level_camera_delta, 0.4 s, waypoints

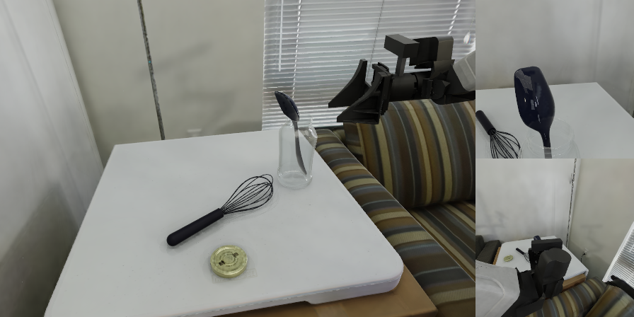R 213 252 618, -100 7 4, 3 -2 100, 74. Camera 431, -1 51 86, 100 3 0

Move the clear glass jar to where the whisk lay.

R444515499497499500500
